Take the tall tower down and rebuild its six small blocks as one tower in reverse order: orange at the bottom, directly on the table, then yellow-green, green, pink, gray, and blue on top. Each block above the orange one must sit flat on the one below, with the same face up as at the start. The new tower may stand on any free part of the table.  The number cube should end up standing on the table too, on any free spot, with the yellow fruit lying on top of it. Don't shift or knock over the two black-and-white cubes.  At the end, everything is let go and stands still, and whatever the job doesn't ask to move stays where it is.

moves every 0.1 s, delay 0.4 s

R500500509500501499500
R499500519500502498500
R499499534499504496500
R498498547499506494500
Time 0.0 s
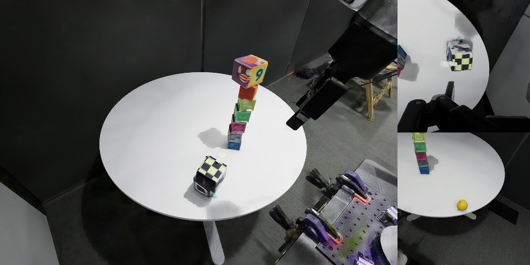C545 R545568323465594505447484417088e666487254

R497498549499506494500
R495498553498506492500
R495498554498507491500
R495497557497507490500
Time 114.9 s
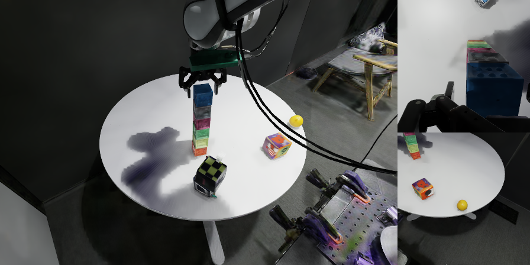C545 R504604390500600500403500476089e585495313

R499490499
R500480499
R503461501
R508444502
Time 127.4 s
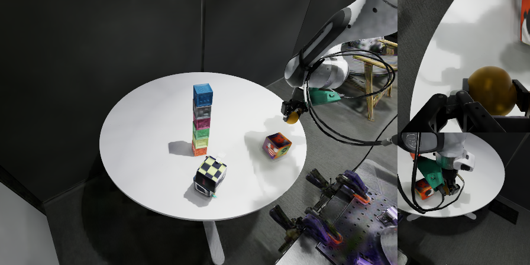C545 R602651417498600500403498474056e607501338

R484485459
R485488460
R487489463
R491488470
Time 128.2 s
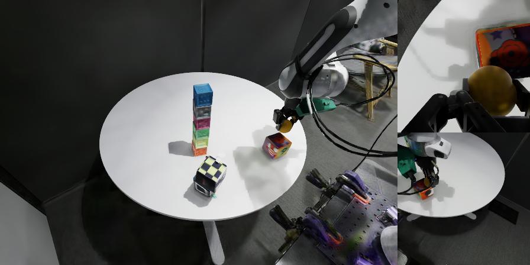C545 R588649400499600500404499474056e602495329

R495491480
R495491481
R495491481
R496491482
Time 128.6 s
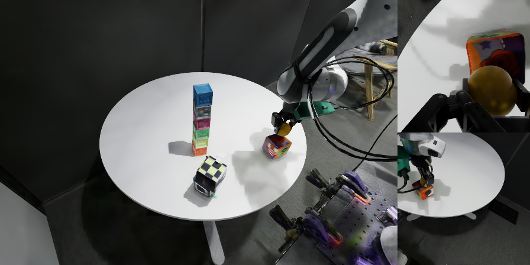C545 R587649397500600500404500474056e601494327

R498490484
R499489486
R500489488
R501489488
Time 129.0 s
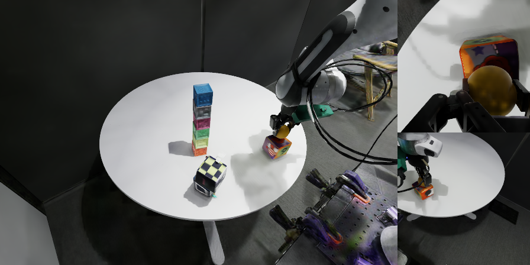C545 R585650394500600500404500474056e600494327

R501489488
R501489488
R501489490
R501491493
R502494496
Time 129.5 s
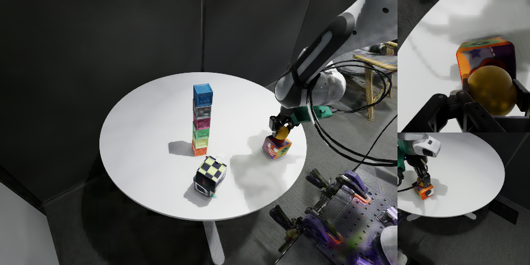C545 R585651393500600500403500474056e601493326

R503497499
R503500501
R502502502
R501503502
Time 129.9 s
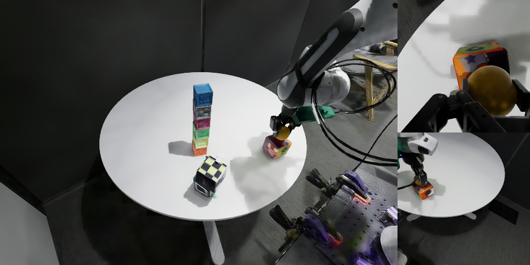C545 R584648391499600500403499475056e602492324

R500503502
R499503502
R499503502
R499503502
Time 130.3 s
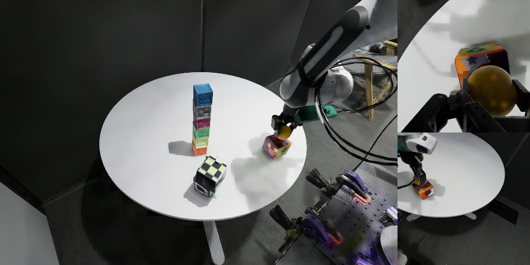C545 R585647391500600500403500475056e602491323

R500503502
R500503502
R500503502
R499502502
R499501502
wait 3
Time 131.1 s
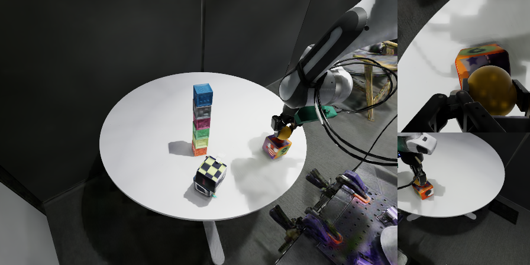C545 R585648391500600500403500475056e602491323

hold
hold
R500504501
R499509502
